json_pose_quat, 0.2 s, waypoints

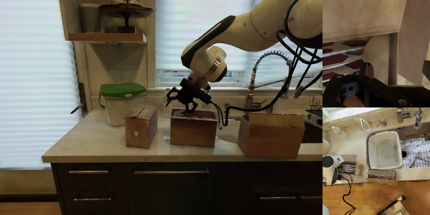R 694 -38 152, 38 39 -84, 58 60 54, 88. Camera 53 462 434, 79 -53 -30, -55 -83 0
{"arm": {"position": [0.694, -0.038, 0.152], "rotation": [0.109, 0.361, 0.888, 0.262], "gripper": 0.088}}

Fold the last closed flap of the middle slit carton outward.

{"arm": {"position": [0.702, -0.031, 0.155], "rotation": [0.114, 0.360, 0.884, 0.275]}}
